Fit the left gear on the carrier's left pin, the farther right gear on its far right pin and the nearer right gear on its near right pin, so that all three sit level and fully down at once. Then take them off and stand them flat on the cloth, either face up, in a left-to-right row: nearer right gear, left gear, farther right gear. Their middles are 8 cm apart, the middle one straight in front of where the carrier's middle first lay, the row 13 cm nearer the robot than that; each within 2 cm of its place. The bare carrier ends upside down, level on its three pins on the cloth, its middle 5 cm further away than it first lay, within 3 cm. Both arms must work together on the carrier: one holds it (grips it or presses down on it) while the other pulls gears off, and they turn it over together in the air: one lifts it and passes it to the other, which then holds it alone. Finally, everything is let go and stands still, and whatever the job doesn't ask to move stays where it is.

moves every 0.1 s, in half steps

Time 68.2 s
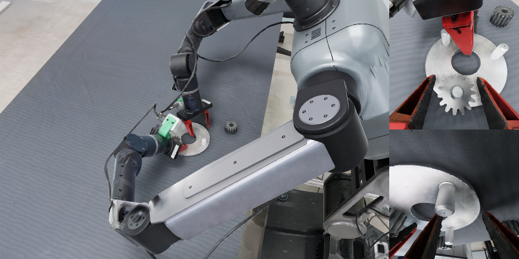C550 R502702421521594474579499561057 L485702409546565560579500439057

R505518496 L489498487492500507500
R505512496 L487500486494500506500
R505506496 L487500486494502506500
R503504497498500501463 L487500486496500506462
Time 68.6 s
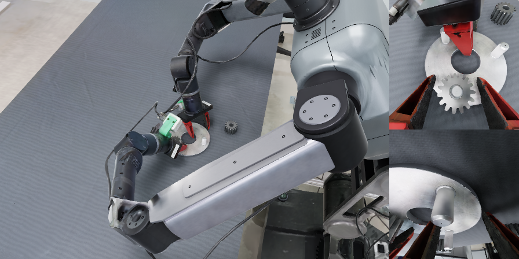C550 R502703421521594474579499561051 L485702408545568558579499439051

R503504497498500501463 L487500487498500505462
R503504497498500501477 L486500490498498505476
R501504497498500501477 L489500491497500503479
R501504497498500501477 L489500491499500503479
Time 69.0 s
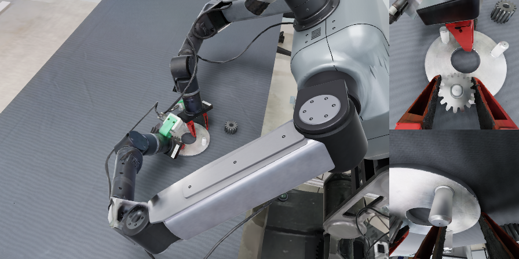C550 R502703421521594474579499561044 L485702408545568558579500439042

R501504497 L490500491498500501479
R501504497 L489492491
R501504497 L491486492
R502504499 L494476496
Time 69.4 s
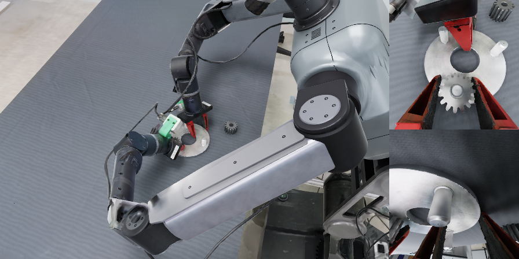C550 R502703420521594473579500561044 L484702407545569557579500438042

R503504501 L495466498
R504504505 L495456504
R505502509 L492450509
R505502509 L491450511
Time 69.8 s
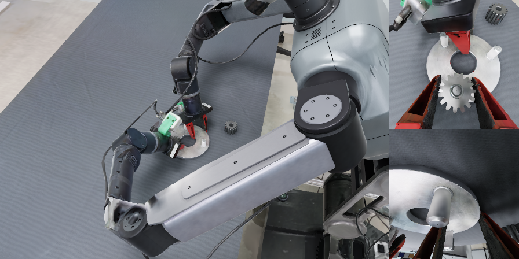C550 R502703418520594471579502561044 L484698405545570556579498438042

R505502509 L493462511
R505502509 L497468503
R505502509 L501468497
R505502509 L497468492
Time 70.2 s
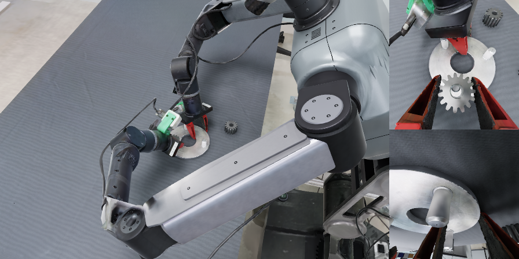C550 R502703419520594472579502561044 L483695403544571556579499439042

R503502509 L500470494
R502502506 L511470502
R502502506 L513468508
R502502506 L512470511
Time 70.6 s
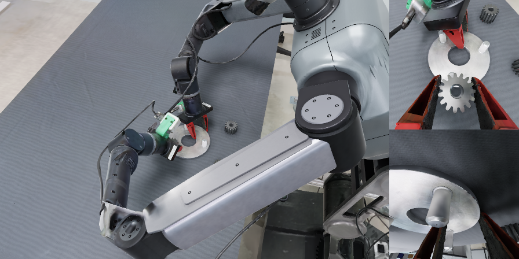C550 R502703419521594472579501562044 L483694400543571555579499439042

R502488506 L527462504
R502474506 L540452495
R497476503 L532458502506500498490
R493482498 L512472511
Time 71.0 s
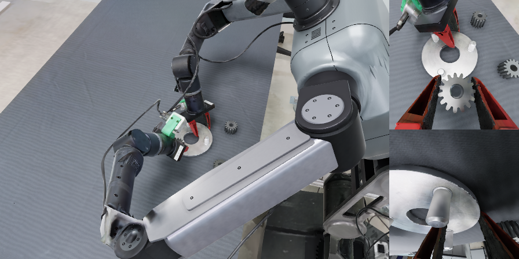C550 R504703421522594474579498561044 L488690397543571555580498439042

R489484491 L506478517506500498490
R488484489 L509478520506502498490
R488484489 L509478520506502498490
R488484489 L509478520505502496490
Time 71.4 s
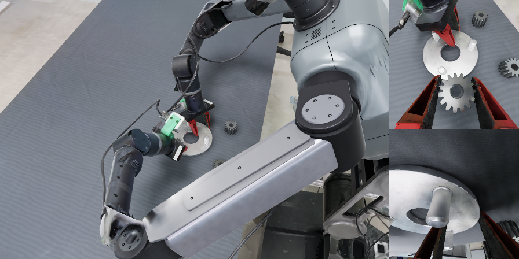C550 R504702421522594474579498561044 L487689397543571556580499440042

R488486489 L508484516505500496490
R492490490 L506492511
R496494495 L505496502
R499498496 L503498501
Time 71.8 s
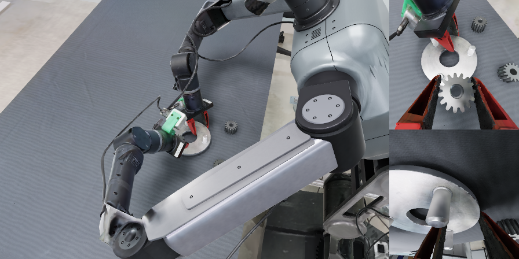C550 R503701421521594473579500561044 L488688398543570557580500439042

hold
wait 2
L512500498
L521502495
L529504492
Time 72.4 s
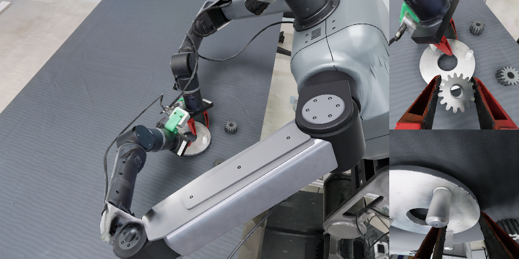C550 R503701421521594473579500561044 L490687399543570557579501439042

L530506488
L530508488
L528508488
L530506488
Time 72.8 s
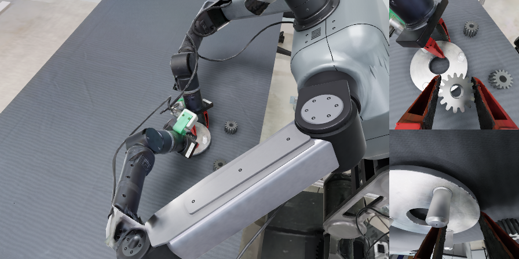C550 R503701420521594473579500561044 L496687398543570557579500439042

L530506488
R496490508 L524506490
R494482515498498501490 L520506491
R490476520497496503490 L519506494
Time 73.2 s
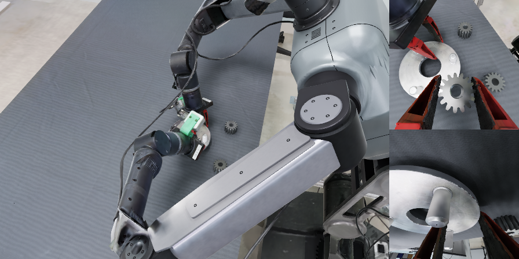C550 R502699421521594472578501562044 L500687396543570557579500439042

R491482522 L515506495
R489488523492490507490 L520506495
R488492521480480511490 L526508495500496500490
R488494525477478512490 L530510496500494500490
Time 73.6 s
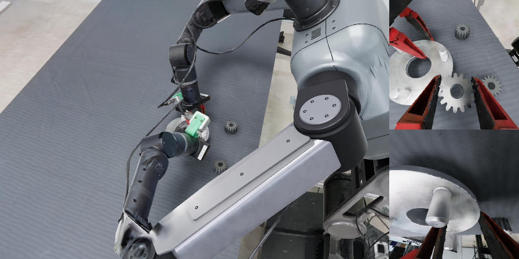C550 R500696422519592465569513571044 L504688396542570558580501441042

R485498530479478513490 L532510495500494500490
R482500529479480513490 L530512500500492500490
R483498525479480513490 L528512503499492498490
R484498522479480513490 L529512505500492500490
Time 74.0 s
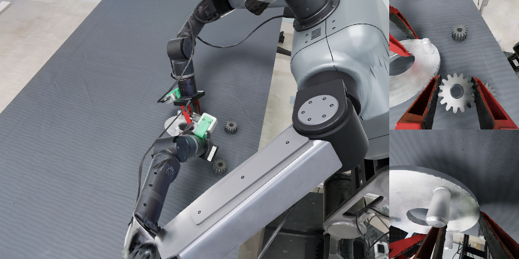C550 R497695426517587454552532579044 L509690397539570560584500446042

R484498520480480515490 L528512507500490500490
R483500518480480517490 L529514511502488499490
R483500518480480517490 L528514514502488499490
R484500516480482517490 L529512516502488499490
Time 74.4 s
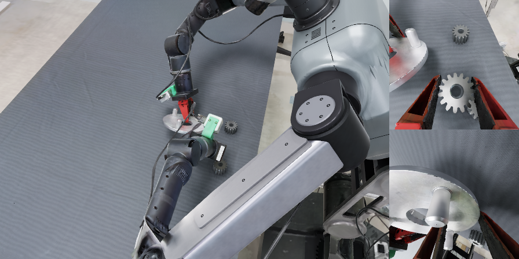C550 R493694427514581444531550581044 L513692399533570563589500455042

R486500513481484519490 L527512518502488499490
R486500509480484522490 L527514516500488500490
R486500509480484522490 L527516516500488500490
R486500509482484521490 L527514518502488499490
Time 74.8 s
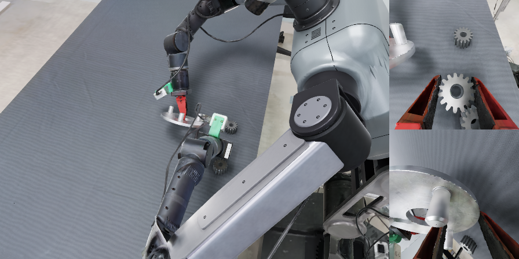C550 R489693428510576435511564576044 L515695402527570566593500463042

R486500509482486523490 L527514518502488499490
R485498507482486523490 L527512518500488500490
R487498506484488522490 L527512518500486500490
R487496505484490527490 L528512520503486501490
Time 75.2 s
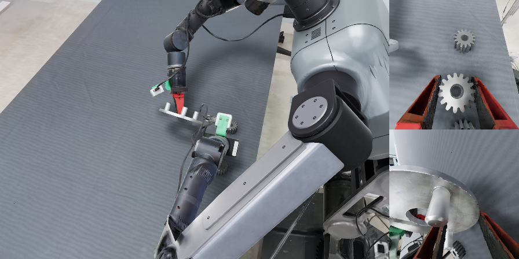C550 R485691428503568426485573566044 L519698406518570569597500475042

R486494503484490527490 L530512519502488499490
R487494505486492526490 L527516516502490499490
R487492505486492528490 L520518514503492501490
R489492504484492529490 L513526506
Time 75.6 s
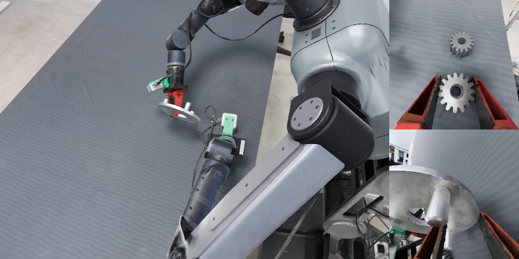C550 R481688427496559419461573556044 L523701408513570570598500481042

R487492506484494529490 L507530502
R487492506486496528490 L503524501
R489490506486498528490 L505516502
R489488506486498528490 L504510501500500500518
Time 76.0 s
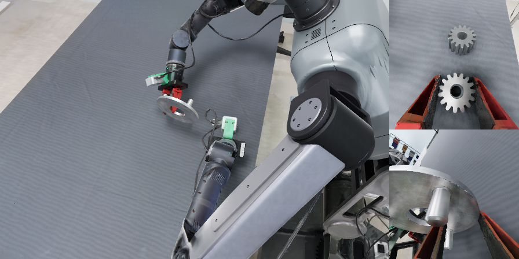C550 R477685427487548413440566545044 L523704409513569571598499482043

R491488505486500528490 L504506501500500500518
R494492506490502520490 L501494497498500501514
R500498506494502513490 L499484492
R502496506493500511490 L497476491
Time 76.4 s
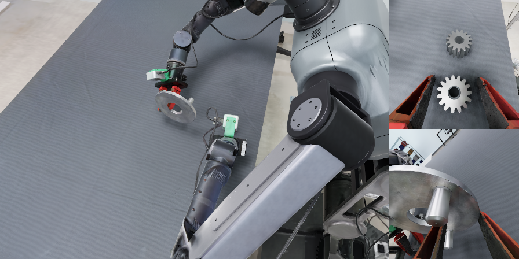C550 R475682427479539410429557541044 L524701409514569571598499481059

R503494503493500511490 L492476490
R503500503496502506490 L492486490
R504500505496502506490 L483490489503500501500
R507498502496500506490 L478488491504500499500
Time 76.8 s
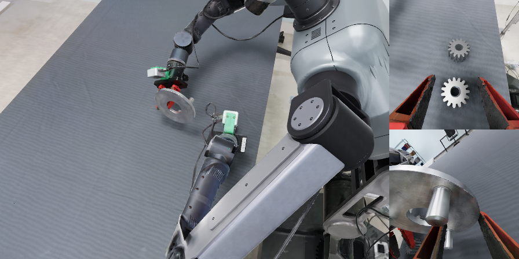C550 R473680427475535409424551540044 L523697409515567572598499481059

R507498502496500506490 L471488489504500501500
R507496502496500506490 L471488491506500500500
R507496502496500506490 L471488489504500501500
R505496502494500506490 L468488488504500501500
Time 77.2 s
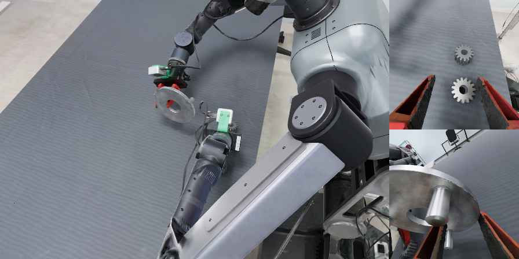C550 R473679427473531409420546539044 L519692408517563576598498479059

R507498502495500504490 L473492490504500501500
R505500502495502504490 L471496491504500501500
R505498502496500506490 L470494493506502500500
R507498502496500506490 L466494493507502502500
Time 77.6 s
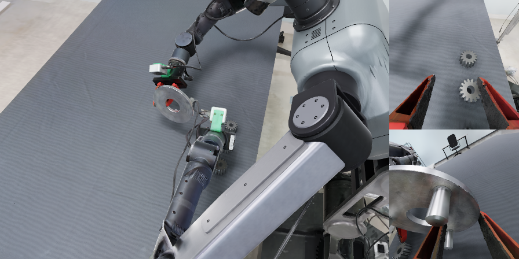C550 R472677427470526408417540539044 L515689408520558579597498477059

R507498502494500506490 L465496491507500502500
R506498504494500506490 L466494493506500500500
R508498504495500504490 L466494493506500500500
R508498504495500504490 L470496493506500500500
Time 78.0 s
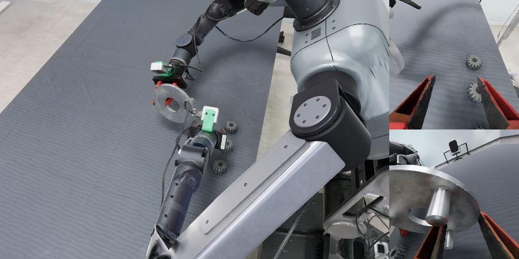C550 R471676427468522408415535539044 L511686408522552582597499475059

R507498502496500506490 L470498493506500498500
R507498502496500506490 L469494496508502497500
R507496502494500506490 L467492496510502499500
R507494502494498506490 L467494496508502499500
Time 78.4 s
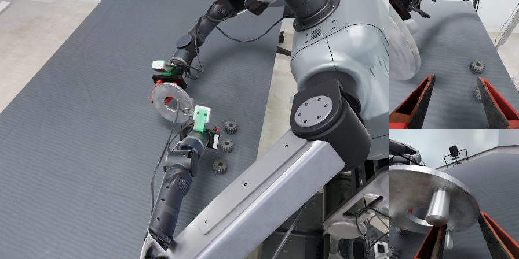C550 R470675427465518408412529539044 L506682409526544586596499472059

R507496502493498504490 L469494496508502497500
R507498502495498504490 L473496496506502498500
R509498501494498502490 L476496498508502497513
R509498501494498502490 L477492500509504497513
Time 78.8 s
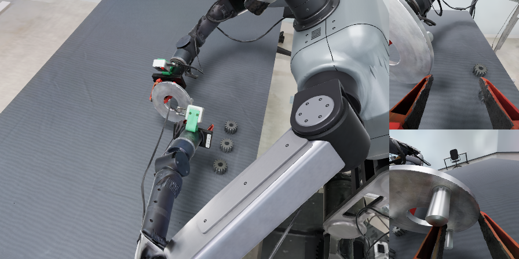C550 R470674428464514408411525539044 L502679409530537588595499468067

R509498501 L473492503509504497507
R511498501496498501490 L476494504509504497500
R511496501 L482496502507504496500
R511498501 L487496505507506496500
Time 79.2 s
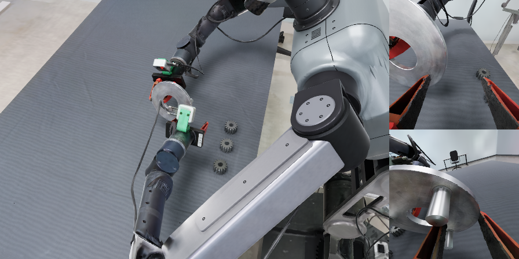C550 R469674428463513408411523539044 L497677410533530590594499466071

R511498501 L487496505508506497500
R511498501495498498490 L489496504507506496500
R511498501495498498490 L492498503505506496500
R508500499 L492498503506504498500
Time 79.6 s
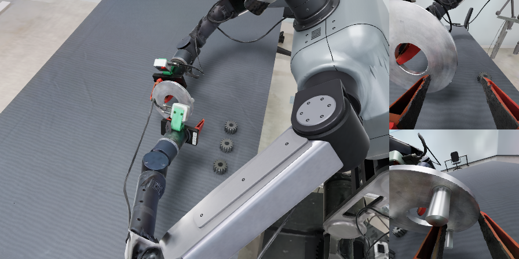C550 R470674428464512408411524538044 L495675412537524590593499463071

R506500500 L494498502506504498500
R504498499 L496500501504504499500
L496500501504506499500
L498500501
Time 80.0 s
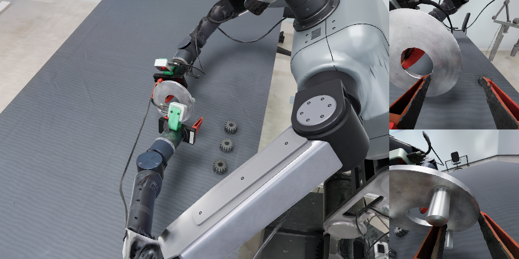C550 R471674428464512407411525538044 L493673412539520590592499460071

L496502501502502499500
L498500501504504501500
L497502499
L497502499502504499500
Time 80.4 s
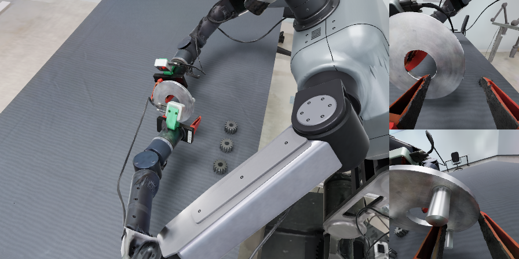C550 R471673428464512407411525538044 L493673413541518590591499459071

L499500498
L500502500502502499500
L500500500
L499502498502504499500
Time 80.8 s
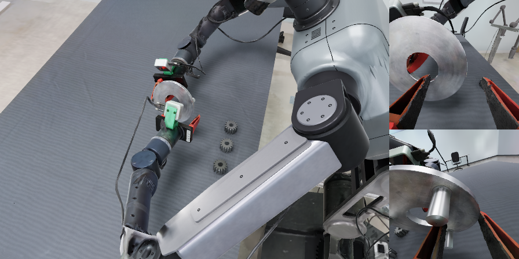C550 R471673428464512407411525538044 L492672413542516590591499458071

L499502498
L497502499502502499500
L500500500504504501500
L497502499
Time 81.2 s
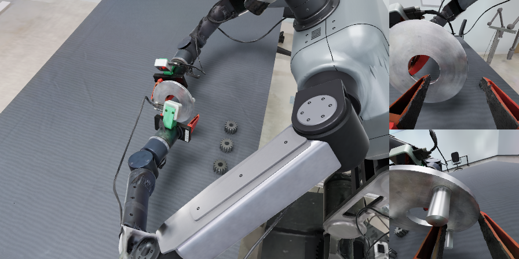C550 R471673428464512407411525538044 L491671414543514589590499457071

L498502501502502499500
L499502498
L501504497
L501504497
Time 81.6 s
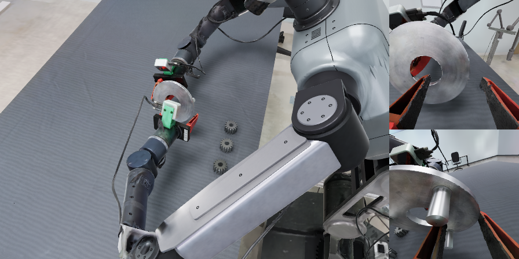C550 R471673428464512407411525538044 L491671414543513589590499457071

L501504497
L503504497
L501504497
hold
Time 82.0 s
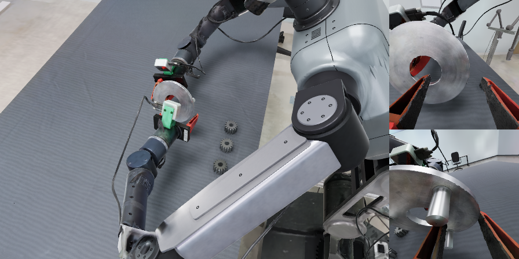C550 R471673428464512407411525538044 L491671414544513589590499456071

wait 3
L504502505
L503502509
L505500513
L505500513
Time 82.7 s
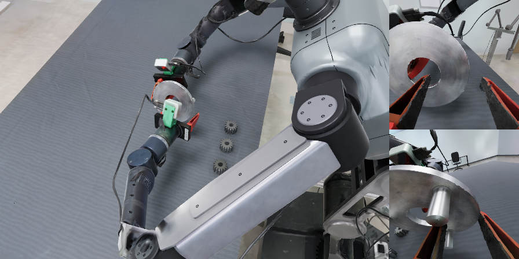C550 R471673428464512407411525538044 L492671415544513589589500455071

L504502511
L504502511
L503502509
L503502509
